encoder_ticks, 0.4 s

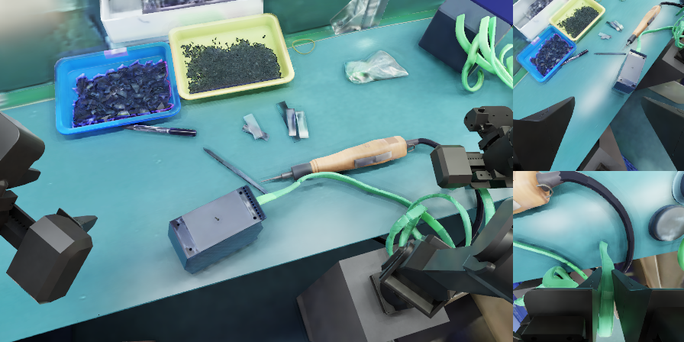R joints -54 79 52 -65 0 -40, 118 -475 76, -3 4 -100, -24 -97 -3, 8. L joints -52 76 95 -80 0 1, 173 89 301, 30 -39 -87, -79 -61 0, 79. Camera -3 -66 683, 37 -11 -92, -28 -96 1
1435,2944,2634,1306,2049,1590,8,1461,2909,3131,1134,2052,2055,79

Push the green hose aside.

1483,2988,2671,1315,2047,1642,7,1461,2909,3131,1134,2052,2055,79
